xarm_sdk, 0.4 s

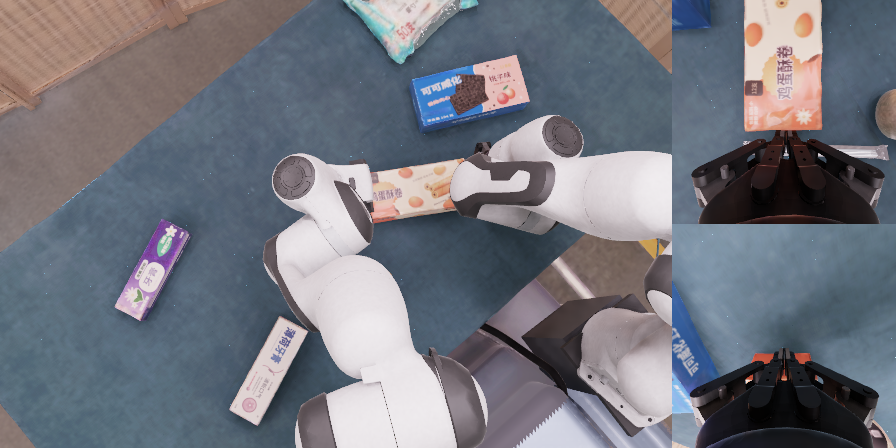R 405 -222 32, 12 21 -97, -88 47 0, 2. L 521 0 34, -11 -22 -97, -88 47 0, 1. Camera 342 156 1482, 11 -8 -99, -60 -80 0
right.set_servo_cartesian([405.0, -222.0, 31.7, -179.8, 13.9, -117.8])
right.set_gripper_position(15)
left.set_servo_cartesian([520.6, -0.3, 33.7, -179.9, -14.3, -118.1])
left.set_gripper_position(11)

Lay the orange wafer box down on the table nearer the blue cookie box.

right.set_servo_cartesian([400.1, -229.6, 34.0, -180.1, 14.9, -117.7])
right.set_gripper_position(2)
left.set_servo_cartesian([522.8, 5.9, 35.1, -180.4, -15.3, -118.2])
left.set_gripper_position(2)
